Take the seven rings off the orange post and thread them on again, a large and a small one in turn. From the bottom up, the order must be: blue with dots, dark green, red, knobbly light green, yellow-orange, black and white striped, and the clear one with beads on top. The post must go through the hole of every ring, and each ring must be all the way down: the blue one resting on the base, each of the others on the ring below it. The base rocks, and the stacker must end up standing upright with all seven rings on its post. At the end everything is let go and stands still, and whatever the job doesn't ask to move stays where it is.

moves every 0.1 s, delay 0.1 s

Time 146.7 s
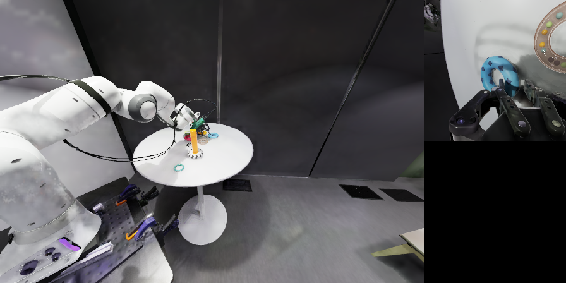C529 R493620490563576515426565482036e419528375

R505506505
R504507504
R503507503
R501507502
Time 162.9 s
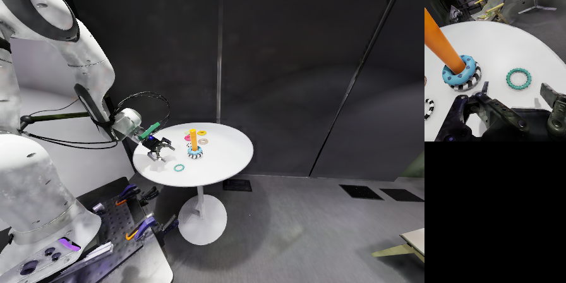C529 R441608396580558485467522408085e392468344

R500493495488487495500
R500493496489487495500
R500493497490488495500
R500494498491489495500
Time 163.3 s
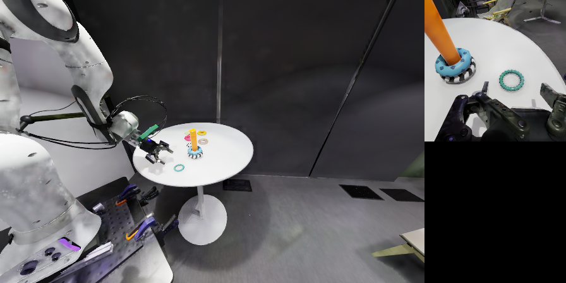C529 R440609393582555487477511403085e391468344

R500494498491489495500
R500494500492490495500
R501494501494491496500
R501494503495493496500
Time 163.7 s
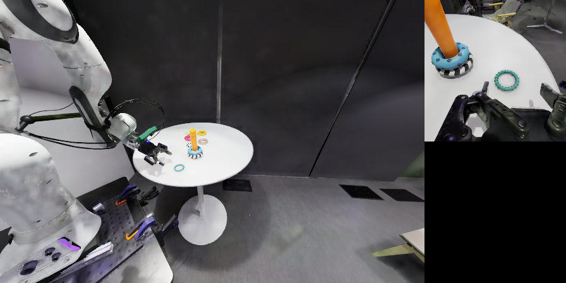C529 R440610390584553488484503401085e391468345

R502494504497494496500
R502493506498495496500
R502493507499495496500
R502493507499496496500
